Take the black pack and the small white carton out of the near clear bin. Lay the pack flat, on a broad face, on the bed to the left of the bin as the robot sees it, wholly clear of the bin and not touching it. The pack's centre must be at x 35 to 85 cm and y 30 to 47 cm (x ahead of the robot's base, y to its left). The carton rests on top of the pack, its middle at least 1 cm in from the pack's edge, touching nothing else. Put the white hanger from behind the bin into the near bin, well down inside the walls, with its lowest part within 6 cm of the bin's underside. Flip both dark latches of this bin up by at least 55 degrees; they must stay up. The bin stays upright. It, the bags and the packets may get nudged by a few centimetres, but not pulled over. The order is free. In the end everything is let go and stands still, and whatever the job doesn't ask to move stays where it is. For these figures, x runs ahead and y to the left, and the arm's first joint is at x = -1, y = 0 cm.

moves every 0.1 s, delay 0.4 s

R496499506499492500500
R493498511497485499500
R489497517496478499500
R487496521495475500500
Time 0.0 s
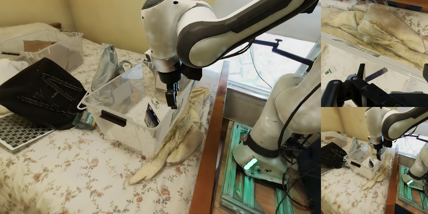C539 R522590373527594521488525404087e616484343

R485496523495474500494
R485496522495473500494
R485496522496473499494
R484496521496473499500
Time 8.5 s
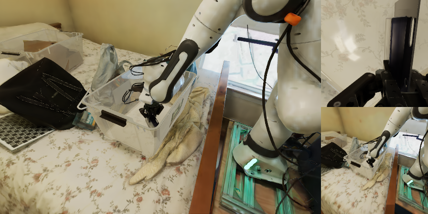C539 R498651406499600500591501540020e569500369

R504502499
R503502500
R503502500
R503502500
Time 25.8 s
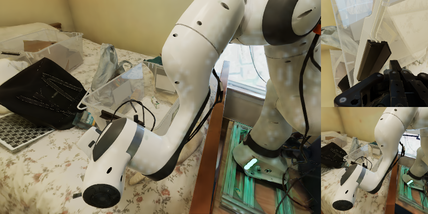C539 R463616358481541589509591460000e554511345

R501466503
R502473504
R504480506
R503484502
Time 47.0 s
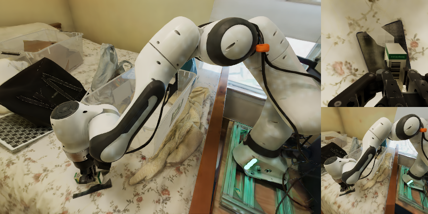C539 R445656325500600499507499400018e541529358

R496501499
R497499500
R497498500
R497498500
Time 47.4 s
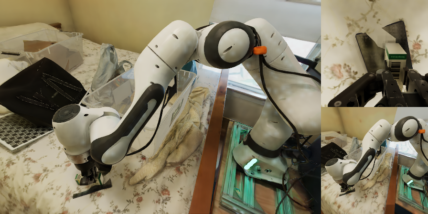C539 R445659325500600499507499400018e541531358

R497498500
R498498500
hold
hold
hold
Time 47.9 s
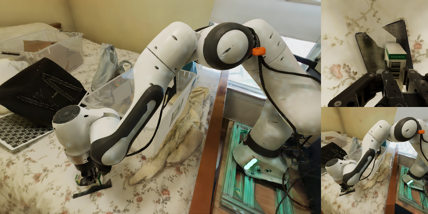C539 R445659325500600499507499400018e540531358

hold
hold
hold
hold
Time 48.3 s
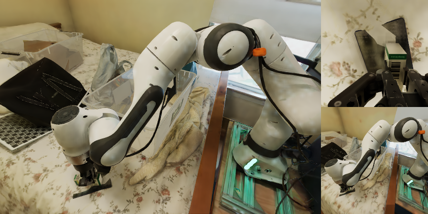C539 R444659325500600500507500400018e540531357

R501503500
R501507500
R501508500
R501508500
R500506499
R498504499
R498502499499500500532
R498502499499500500532
R498502499499500500531
R499502499499500500522
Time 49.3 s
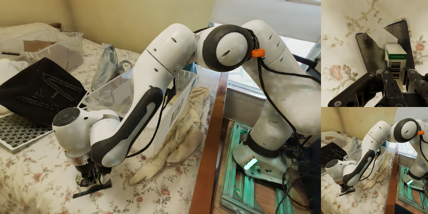C539 R445661325501600501507501400018e540532357

R500501498499500500513
hold
hold
hold
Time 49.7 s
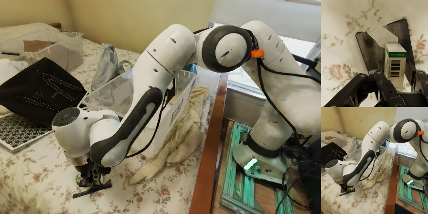C539 R444661325500600500507500400041e540533357

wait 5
R500477498500500500512
R499454497500500500512
R497433500500499500519
R499419505501498499510
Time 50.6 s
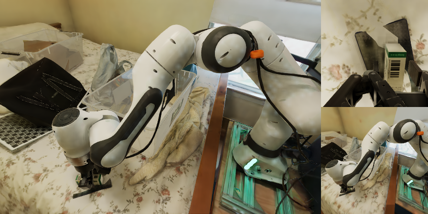C539 R444661325500600500507500400050e540533357

R494418516504491500509
R488422524506485501500
R483430530507480502500
R478435532507478503500
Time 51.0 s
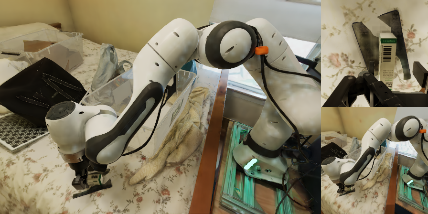C539 R441651323497600499507499400067e541529357

R475439536507477504500
R473441539508477504500
R472445546509476504500
R472449551509476505500
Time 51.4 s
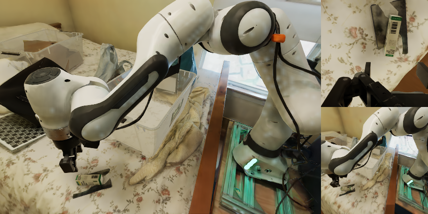C539 R434628328493600502521504402072e546521357

R476460552509477504500
R480470551508479504500
R486479543507482503500
R486485542507482503500
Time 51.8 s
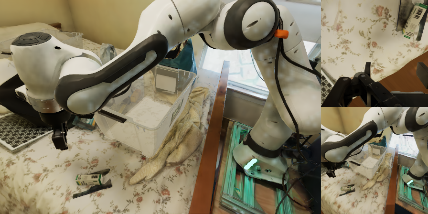C539 R424611338484599505542512410072e548519359

R485488542507482504500
R483491540506483504500
R482494542505483505500
R481497544505483505500
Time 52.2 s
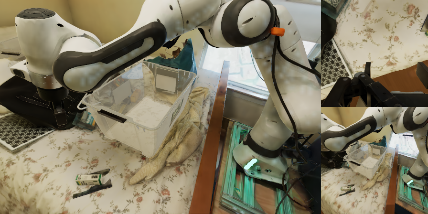C539 R417602352478597508558520421072e549519363

R481499546505483506500
R481500548505483506500
R481500548505483506500
R481500548505483505500
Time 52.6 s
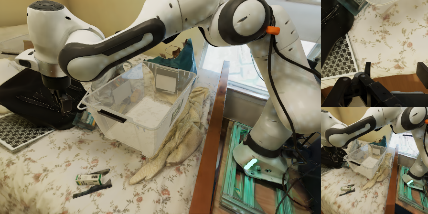C539 R413599364472596509569526432072e549519367

R485500535504487504500
R484500535504487504500
R483500536504486505500
R481500542504484506500
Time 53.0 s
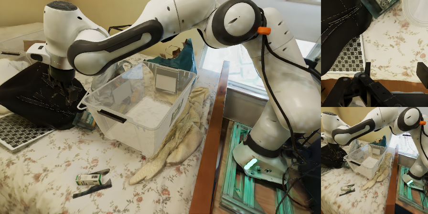C539 R408599378466594508577533445072e549522373

R484500534503488504500
R484504537504487505500
R483507537504485505500
R483508537504484506500
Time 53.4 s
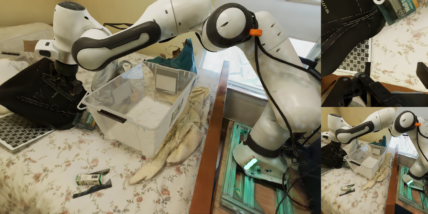C539 R405598388462592506582537457072e548526378

R485516539503486505500
R486524539503488505500
R487527535502490504500
R490534528501493504500
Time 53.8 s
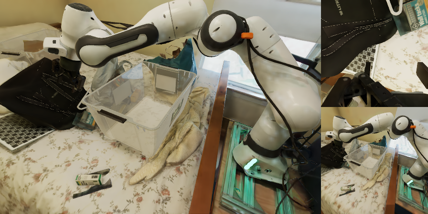C539 R401599399457590504586542470072e547532382

R492539522500496503500
R494540518500498502500
R495531513
R496526512
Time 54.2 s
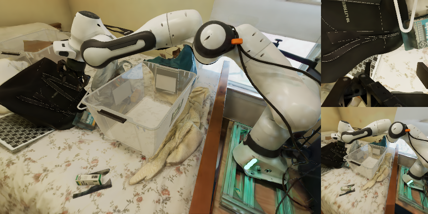C539 R399606410454589502587545480072e546540386

R497521510
R497519509
R498518508
R498516508
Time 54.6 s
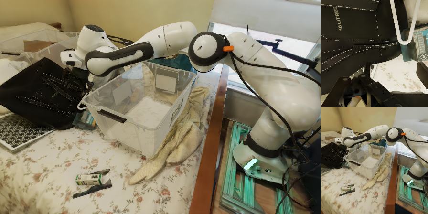C539 R398618415454589500587546481072e544548388

R498513508
R499511508503499501500
R499510508503499501500
R499510508503499501500
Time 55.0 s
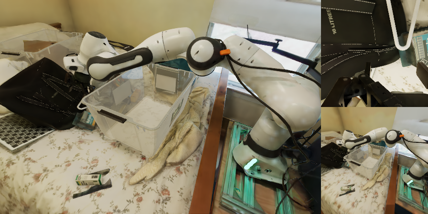C539 R398624416453588499587546481072e543552388

R499510508
R499507508
R499505507
R499502507
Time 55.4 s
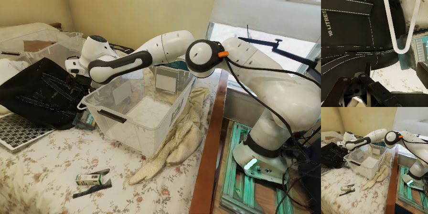C539 R398627417453588499587546481072e543554389

R499501506
R499501506
R499501506
R499501505
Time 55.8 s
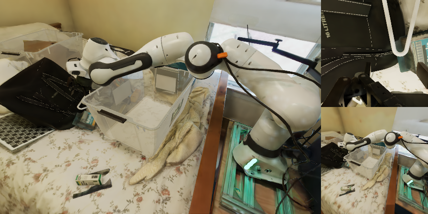C539 R398629417453588499587546481072e543555389

R499501503
hold
hold
hold
hold
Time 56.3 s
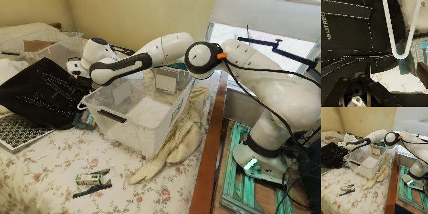C539 R398629419452588500587547483072e543556389

hold
hold
hold
R498514502502503501500
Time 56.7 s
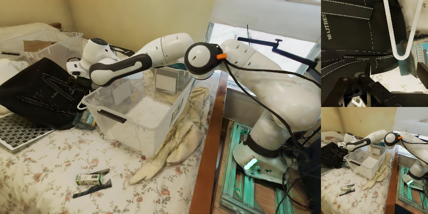C539 R398629419452588501586547483072e543556388

R495524504504505501500
R493532505505506502500
R493526502503506502500
R494522501501504502500
R496517502500503501500
R497514504500503501500
R498512504
